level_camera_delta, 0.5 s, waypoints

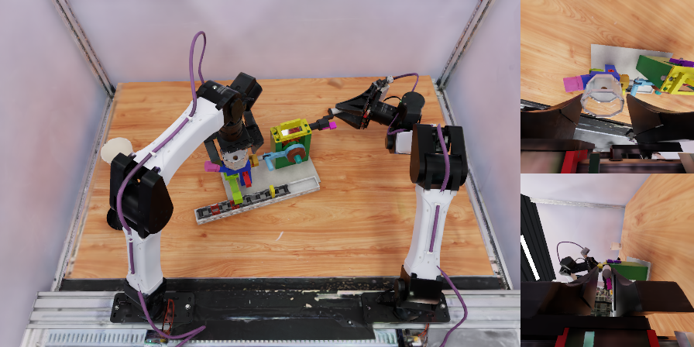R 193 806 690, -89 -4 45, -1 100 6, 25. L -94 789 531, -9 95 31, 92 -3 38, 85. Camera 955, -3 86 51, 100 4 0

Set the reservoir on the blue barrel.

R500500500500500500499 L496504500498500501456
